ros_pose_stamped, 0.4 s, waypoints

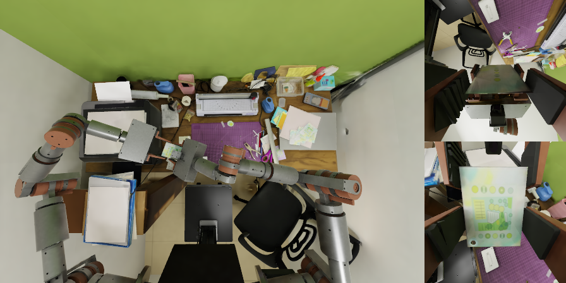R 471 118 298, 26 69 -68, 94 -34 1, 62. L 486 160 316, -27 -77 -58, 94 -33 1, 61. Camera 462 -37 897, 9 0 -100, 0 -100 0
right_pose: {position: {x: 0.4712, y: 0.1183, z: 0.2976}, orientation: {x: -0.749, y: -0.526, z: -0.333, w: 0.227}}
right_gripper: {position: 0.0623}
left_pose: {position: {x: 0.4855, y: 0.1599, z: 0.3164}, orientation: {x: 0.725, y: 0.511, z: -0.374, w: 0.270}}
left_gripper: {position: 0.0611}

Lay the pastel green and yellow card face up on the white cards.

right_pose: {position: {x: 0.4709, y: 0.1181, z: 0.2974}, orientation: {x: -0.749, y: -0.527, z: -0.332, w: 0.226}}
right_gripper: {position: 0.0549}
left_pose: {position: {x: 0.4854, y: 0.1590, z: 0.3132}, orientation: {x: 0.725, y: 0.512, z: -0.375, w: 0.268}}
left_gripper: {position: 0.0584}
